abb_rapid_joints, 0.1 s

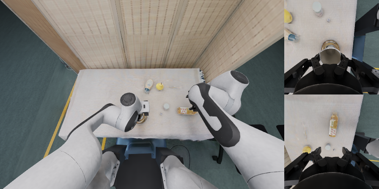R joints -21 -15 8 -140 10 123 21, 434 -323 254, 0 12 -99, -100 -9 -1, 78. L joints -16 -11 -15 -153 -14 145 21, 362 24 166, 1 -11 -99, -100 -9 0, 69. Camera 223 -11 875, 38 3 -92, 5 -100 -1
T_ROB_R: MoveAbsJ [-20.6,-14.9,7.9,-140.2,10.2,123.2,21.0], vmax, fine, tool0;
T_ROB_R: g_MoveTo 78.1;
T_ROB_L: MoveAbsJ [-16.5,-11.3,-14.5,-152.8,-14.2,144.9,20.6], vmax, fine, tool0;
T_ROB_L: g_MoveTo 68.8;

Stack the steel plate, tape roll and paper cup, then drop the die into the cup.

T_ROB_R: MoveAbsJ [-21.2,-16.0,9.1,-141.3,6.4,124.6,23.7], vmax, fine, tool0;
T_ROB_R: g_MoveTo 78.4;
T_ROB_L: MoveAbsJ [-15.2,-9.1,-16.6,-151.1,-7.7,143.8,14.6], vmax, fine, tool0;
T_ROB_L: g_MoveTo 28.9;
